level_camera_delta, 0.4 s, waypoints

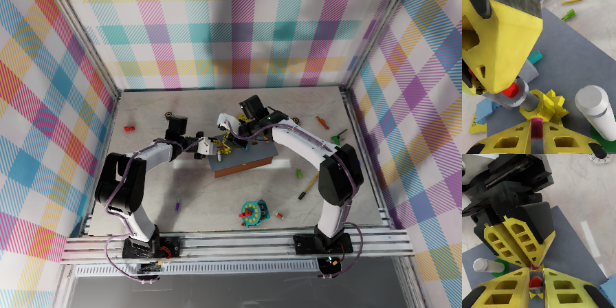R -24 785 505, -69 71 14, 21 0 98, 9. L -51 831 504, 90 41 17, -7 50 -86, 7. Camera 959, -1 87 49, 100 1 0

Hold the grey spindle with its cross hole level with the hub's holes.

R500500501500500500515 L501499499500500500515
